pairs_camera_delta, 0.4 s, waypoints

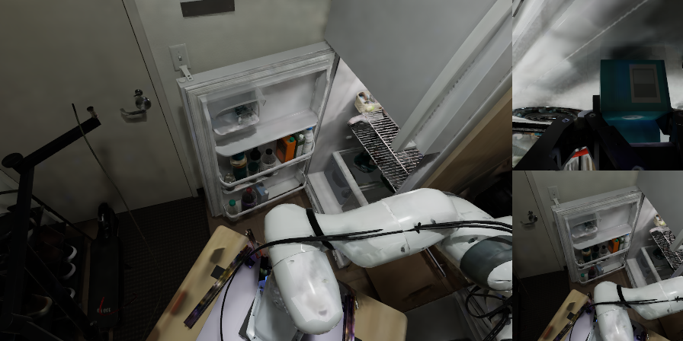R 873 570 659, 62 74 26, 57 -65 50, 52. Camera 950, 0 -60 -80

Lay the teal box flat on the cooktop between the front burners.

position x=+10 y=+8 z=+7 rotation rx=-0.1 ry=+1.5 rz=+0.1 grip=-1
